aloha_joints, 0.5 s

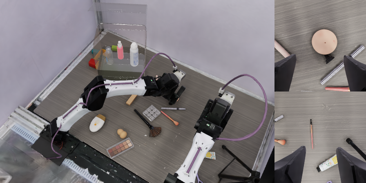R joints -2 76 71 -35 0 0, 372 -309 227, 77 -1 -64, -1 -100 1, 51. L joints -42 137 119 -28 -21 -20, 484 -64 81, 72 -16 -68, -23 -97 -1, 78. Camera -231 -288 1215, 47 28 -84, 51 -86 0
[-0.738, 2.397, 2.081, -0.491, -0.375, -0.342, 0.88, -0.026, 1.328, 1.242, -0.613, 0.001, -0.003, 0.57]

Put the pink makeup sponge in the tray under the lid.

[-0.743, 2.392, 2.066, -0.465, -0.360, -0.333, 0.88, -0.026, 1.328, 1.242, -0.613, 0.001, -0.003, 0.58]
